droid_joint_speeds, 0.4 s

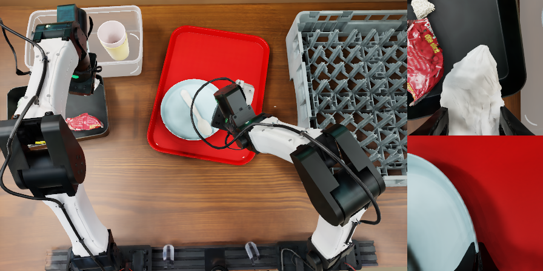R joints 31 111 55 -1 9 45, 381 -45 23, 53 16 -83, -21 -93 -32, 3. L joints 6 120 103 -67 -12 -79, 427 319 125, 9 21 -97, 99 -6 8, 38. Camera 17 27 914, 32 -1 -95, -3 -100 0

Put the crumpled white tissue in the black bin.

[0.00, 0.00, 0.00, 0.00, 0.00, 0.00, 1.00, 0.33, 0.35, -0.03, 0.28, 0.00, 0.04, 0.61]
